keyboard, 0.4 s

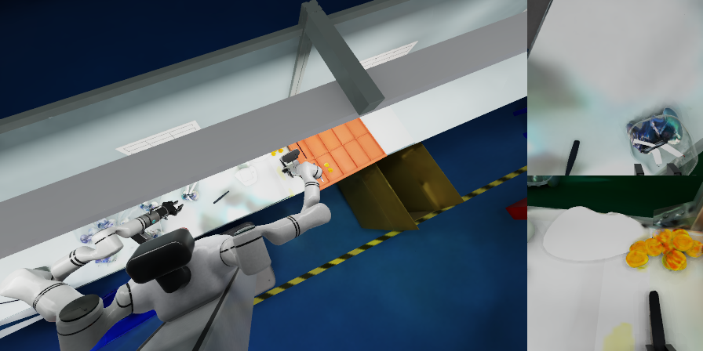R 140 999 314, -22 92 34, 85 0 53, 15. L -436 887 79, 28 85 45, -85 0 53, 29. Camera 1020, 0 97 25, 100 0 0

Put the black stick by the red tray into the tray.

R> d13 r49 s3 i1 l1 x15
